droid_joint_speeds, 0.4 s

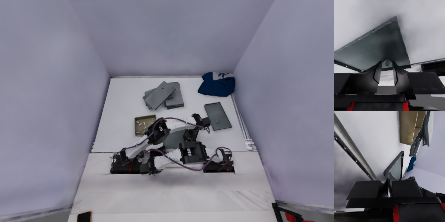R joints 97 133 88 -56 56 19, 84 64 22, 83 2 -55, 55 -11 83, 0. L joints -70 141 120 -72 0 -43, 132 -114 23, -1 4 -100, -45 -89 -3, 35. Camera -167 40 969, 50 -1 -87, -1 -100 0

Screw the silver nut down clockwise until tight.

[0.00, 0.00, 0.00, 0.00, 0.00, 0.00, 1.00, 0.01, -0.02, -0.03, 0.00, -0.01, 0.01, 0.67]
